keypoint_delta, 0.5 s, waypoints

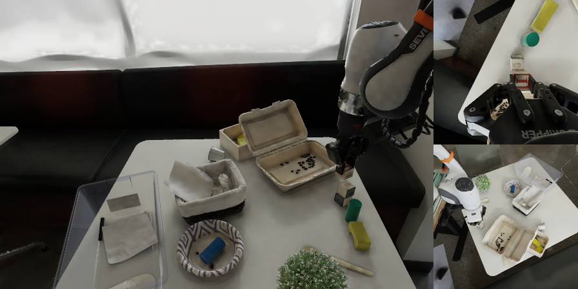R 295 474 565, 0 100 -1, -91 -1 -42, 30. Camera 581, -4 56 83, 100 8 0

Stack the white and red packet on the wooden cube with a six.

R507505484472500490526500514
